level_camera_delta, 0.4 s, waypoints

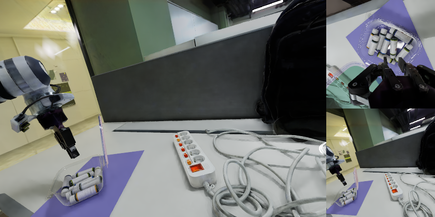R -361 208 492, 25 96 -13, -71 28 65, 29. Camera 323, -5 23 97, 98 22 0

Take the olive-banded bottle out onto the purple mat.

R495583486499495498501
